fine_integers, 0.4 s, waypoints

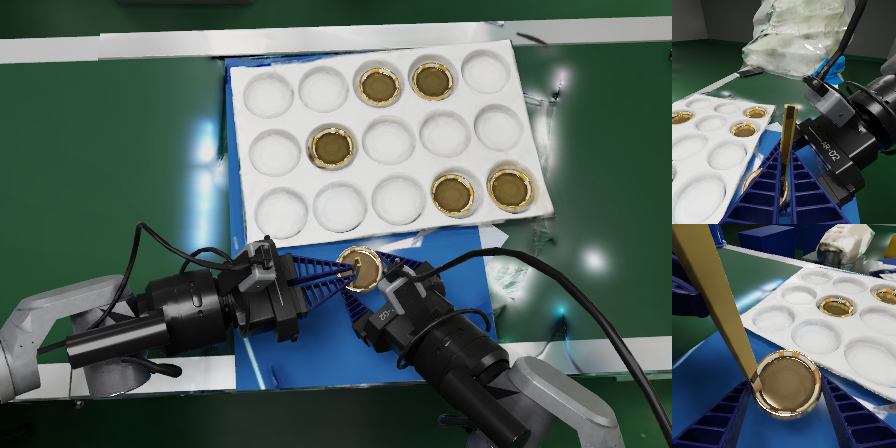R 353 -58 65, 68 60 -42, 65 -76 -1, 67. L 328 -37 162, 28 -95 -14, -95 -29 7, 10. Camera 163 -17 879, 30 -1 -95, 0 -100 1
35271,-5817,6545,-22223,-8227,-14114,6661,32840,-3655,16237,15601,-10847,12859,1021

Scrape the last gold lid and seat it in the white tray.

35301,-5862,6549,-22229,-8239,-14120,2537,34154,-2212,16276,15591,-11634,13168,0
